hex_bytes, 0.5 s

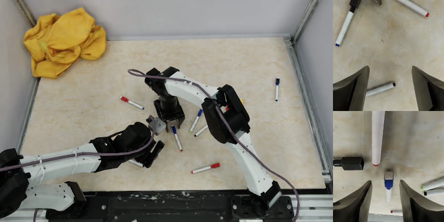R -8 952 461, 0 100 -5, 96 1 30, 39. L -88 901 348, 46 74 50, 73 0 -68, 61. Camera 975, -3 87 48, 100 3 0

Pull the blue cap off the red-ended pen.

8077F37C18098287FF8E38008008008008008004C9
